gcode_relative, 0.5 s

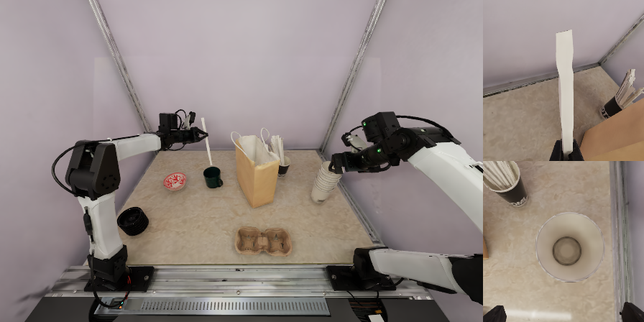R 273 -380 271, 55 2 -84, 5 -100 1, 94. L 540 176 252, 62 -72 -31, -54 -68 50, 5. Camera -155 -4 663, 77 0 -64, 0 -100 0

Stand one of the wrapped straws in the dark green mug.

T1 G91 G1 X6.1 Y-2.7 Z-14.2 A0.1 B-0.1 C0.1 S94.3
T2 G91 G1 X-0.1 Y0.8 Z1.5 A-0.1 B0.3 C-0.1 S4.7
